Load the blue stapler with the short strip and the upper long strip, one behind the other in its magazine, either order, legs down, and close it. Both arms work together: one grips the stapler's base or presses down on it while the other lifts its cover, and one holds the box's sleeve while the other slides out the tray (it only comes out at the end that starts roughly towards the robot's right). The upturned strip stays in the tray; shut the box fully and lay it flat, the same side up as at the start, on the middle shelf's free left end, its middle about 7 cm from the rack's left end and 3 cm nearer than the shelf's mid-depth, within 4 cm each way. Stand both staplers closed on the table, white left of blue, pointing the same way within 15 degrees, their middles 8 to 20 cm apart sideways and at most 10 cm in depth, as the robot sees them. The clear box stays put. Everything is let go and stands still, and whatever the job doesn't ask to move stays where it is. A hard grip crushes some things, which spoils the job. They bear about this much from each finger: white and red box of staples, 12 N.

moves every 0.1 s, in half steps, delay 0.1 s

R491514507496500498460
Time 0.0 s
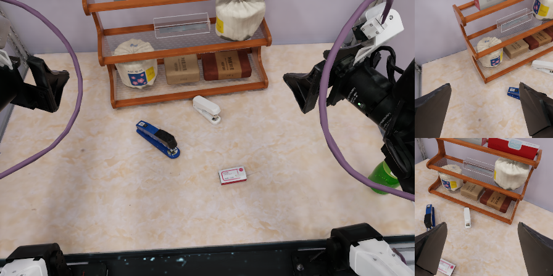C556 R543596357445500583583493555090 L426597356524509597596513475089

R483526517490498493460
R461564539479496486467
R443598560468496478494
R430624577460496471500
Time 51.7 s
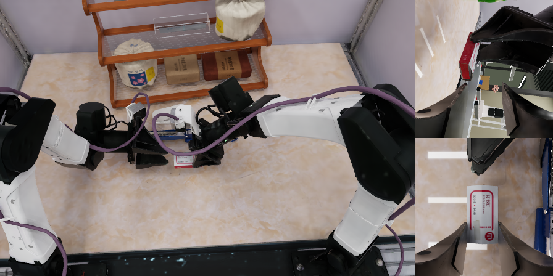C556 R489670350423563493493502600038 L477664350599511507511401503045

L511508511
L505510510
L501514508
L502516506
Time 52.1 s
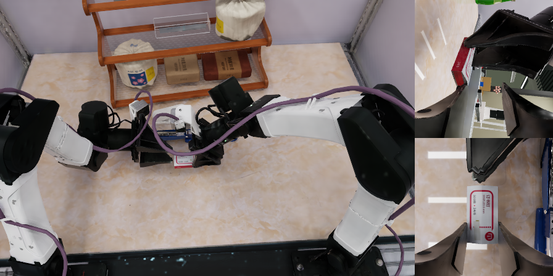C556 R489670350423563493493502600038 L478663351599511508510401502045

L500516504
L500516504
L500514504
L500510502
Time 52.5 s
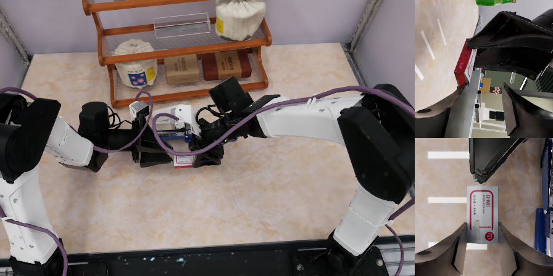C556 R489670350423563493493502600038 L478665351599511509511401504045

hold
hold
hold
L502498502
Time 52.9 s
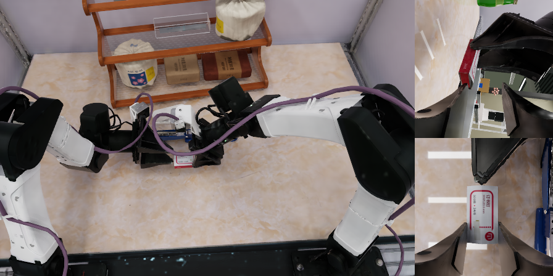C556 R489670350423563493493502600038 L478665351599511509511401504045

L502498502
L506498502
L508498503
L512498503
L512498505
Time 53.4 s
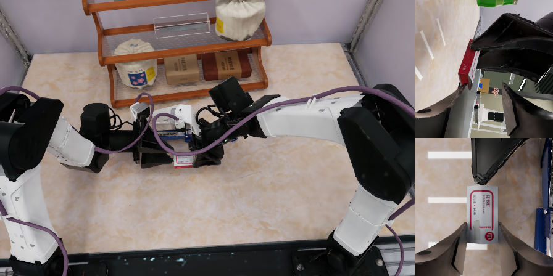C556 R489670350423563493493502600038 L479666351599511509511401504045

L516498505
L518498507
L523496508
L527494510
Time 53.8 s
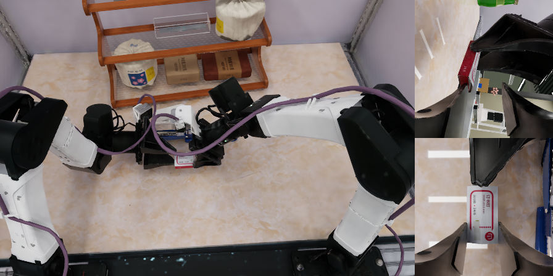C556 R490670350424564493493503600038 L480666351599512509511401506045

R496496500 L529492510
R494492502 L531488512506500498500
R490490503504498506500 L527486512508500499500
R490488503504498506500 L525484512508500499500
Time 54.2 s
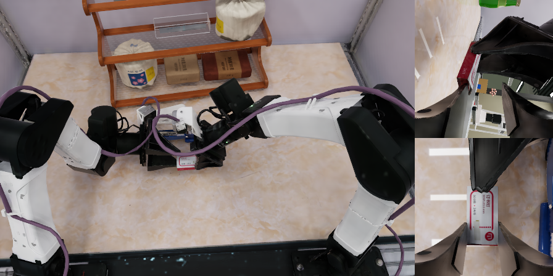C556 R491671349425565493494504600038 L483668351599513509512401508045

R488488503504498506500 L521484514510500499500
R488488505504498506500 L517484513508502497500
R490488503504498506500 L499484512508502497500
R490488503504498506500 L481484509508502497500
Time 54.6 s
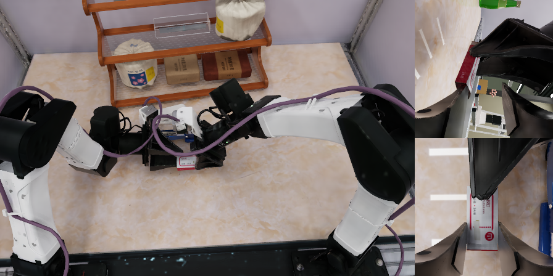C556 R490671349424565493494503600038 L484667351599512510512401508045

R492490501502498506500 L452486504508502499500
R492492501 L424486498508502499500
R498496496 L426488495520506501500
R504502494 L441490490532512504500
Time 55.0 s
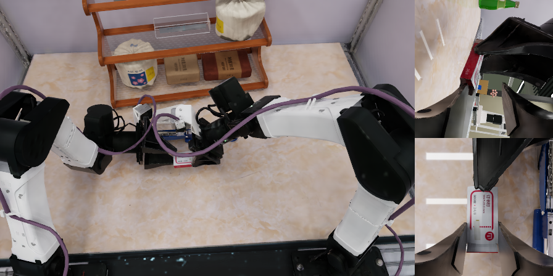C556 R488669350421561494492500600038 L476667353598512512512401505045

R508520495496502494500 L469496480551522510500
R510534495496502494500 L486498479569528515500
R510564495496502494500 L491496485583530516500
R512594495497502492500 L491498483591530517500
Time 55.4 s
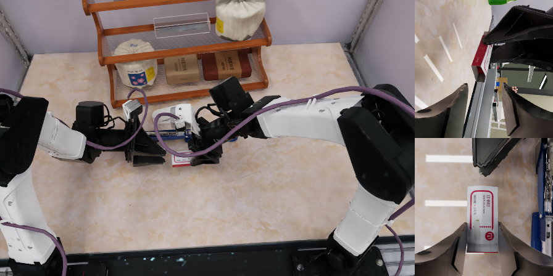C556 R488669351420560494492499600038 L473668352598518508519404479045

R512604495495502492500 L491502483593530519500
R510600495493502491500 L491506483593530521500
R510574499495502492500 L495504488595530521500
R508552501498502494500 L494500494597530521500
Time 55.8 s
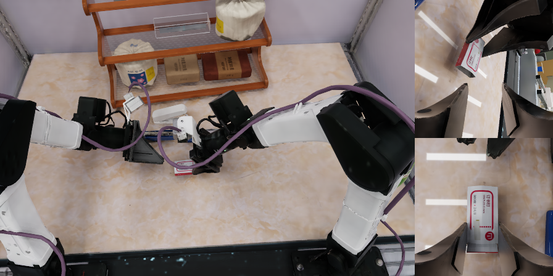C556 R488680350421561493492501600038 L472670350597525504522423440045

R508540501498502494500 L494500496599530521500
R512542497496502494500 L494498498599528521500
R515544493493502491500 L494500498599528521500
R517544491493502489500 L492504493595526521500
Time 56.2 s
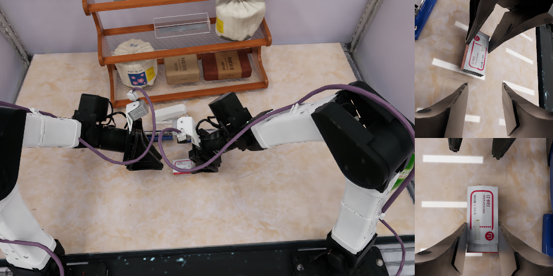C556 R487680351420560495492498600038 L471671350594534505519460410045

R517542489491502489500 L507526492577522520500
R517540491493502489500 L522544500563518515500
R517538491493502489500 L530544506543512509500
R513526493495502492500 L529538514530508504500
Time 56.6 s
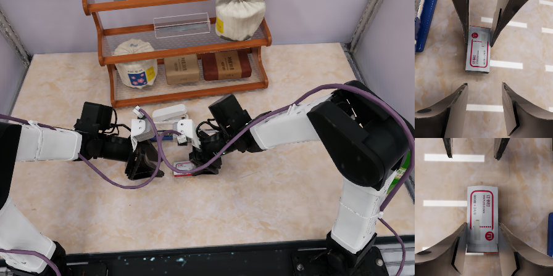C556 R488684350422562493492501600038 L474677347591540506511490401045

R508512501 L517520517518502501500
R506506502 L507504515512500499500
R506506500 L504496506508500499500
R506506500 L502496500
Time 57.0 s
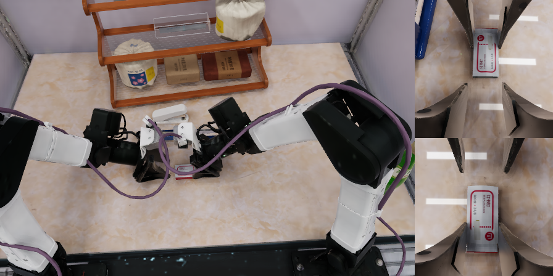C556 R488685349422562493492501600038 L476680350591541508510498401045

R506506500 L500498496
R506506500 L500498494
R506506500 L500498494
R506506500 L500498496
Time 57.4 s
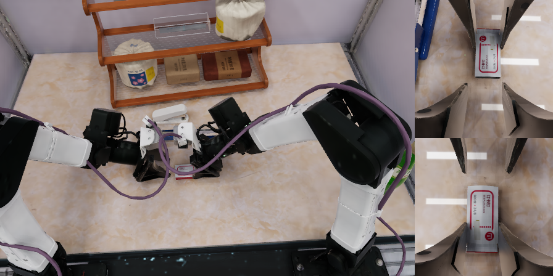C556 R488685349422562493492501600038 L476680350591541509510498401045

R506504500 L500496496
R506504500 L500496496
R504504500 L500496496
R504502500 L500496496
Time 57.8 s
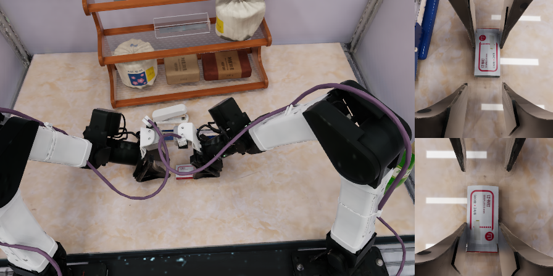C556 R489685349422563493492502600038 L476680350591541509510498401045

L500496496
L500498496
L500496498
hold
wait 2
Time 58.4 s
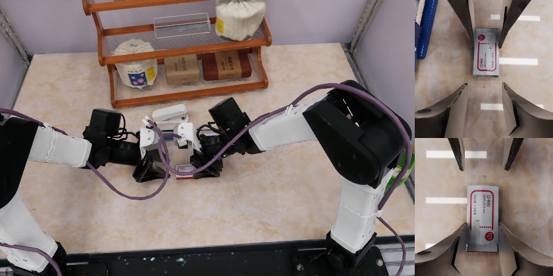C556 R489685349422563493492502600038 L475680349591541509510498401045

R502502498500500500515 L502498500500502498509
R500502500500500500515 L502498500500502498509
R498498500500500502512 L502498500500502500507
R496498502
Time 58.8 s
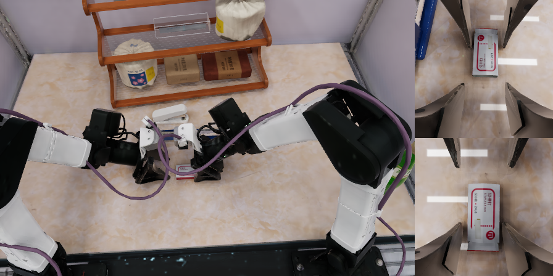C556 R489685349423563493492502600052 L476680349591540508510497401053

hold
R496498502 L502498506
R512494503501500508500 L512496507
R526490504501500514500 L521496508
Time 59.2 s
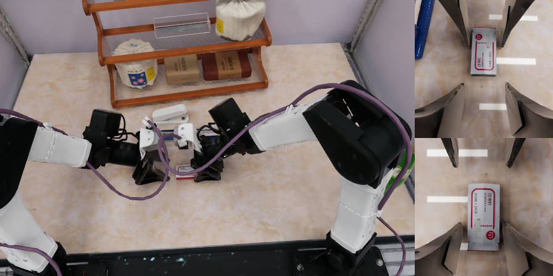C556 R489685349423563493492502600052 L476680348591541507509497401053

R538494503499500520500 L539494509502502498500
R546496503499502520500 L553494516
R530494498497500516500 L551500522502498500500
R515494493497498510500 L542512525
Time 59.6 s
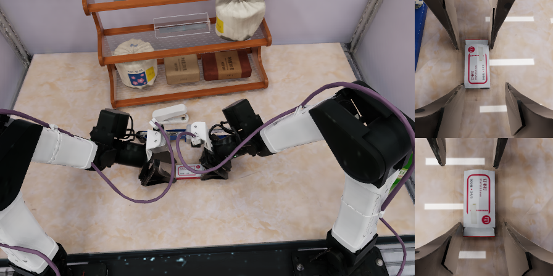C556 R495685351417556495494500600052 L483678346592539502503497400053

R505494490498496506500 L522522528500492504500
R503496488 L510528527502490504500
R503496488 L504526526502490504500
R503496488 L504524524504490502500
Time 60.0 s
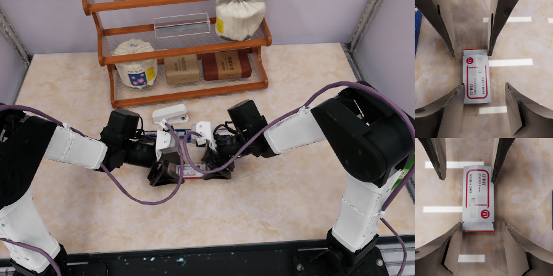C556 R495685351417555495493500600052 L485681347592539502503497400053

R503496488 L502520522502492502500
R501496490 L503518520502492502500
R501496492 L501516516500492504500
R498496494 L499514516502492504500
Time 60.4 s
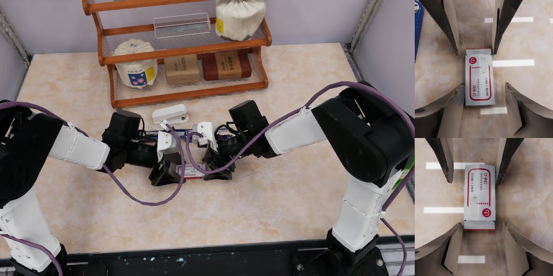C556 R496685351416554494493500600052 L486682348592539502504497400053

R498494494 L499512514500492504500
R498494496 L499512516500492504500
R498494496 L499512512500494504500
R498496500 L499508510
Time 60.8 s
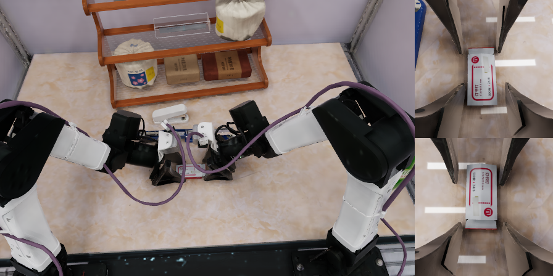C556 R496685350416554493493501600052 L486683349592540504506497400053

R498496500 L501502508
R498498502 L502498506
R498498502 L502496504
R498498502
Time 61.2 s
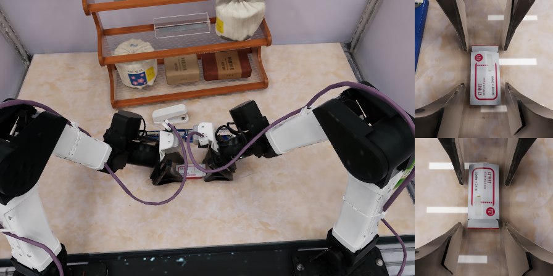C556 R496685350416554493492502600052 L486684350591541506507498400053

R498498502
R498498502
R498498502
R498498502
R498498502
R498498504
R498498504
R498498504
R498498502
hold
hold
R500498504
R500498504
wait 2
R498498502502500500495 L500500498500500500495
R498498502502500500495 L500500498500500500495
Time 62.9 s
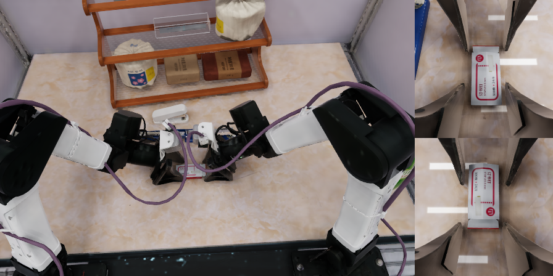C556 R496685350416554493493502600051 L486684350591541505507498400052

R498498502502500500494 L500500498500500500495
R500498504502500500494 L500500498500500500494
R500498504502500500495 L500500498500500500495
R500498504502500500494 L500500498500500500494
